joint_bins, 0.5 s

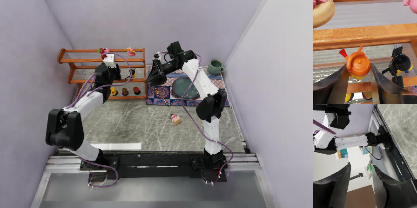R joints 24 127 134 -67 -68 29, 344 24 308, -21 92 -33, 13 -31 -94, 41. L joints -10 92 60 23 -5 0, 494 230 241, 98 -10 -15, -10 -99 -1, 38. Camera -122 8 859, 52 -2 -86, -2 -100 2

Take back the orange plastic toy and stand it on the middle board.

128 128 128 128 128 128 117 129 135 132 131 129 128 0
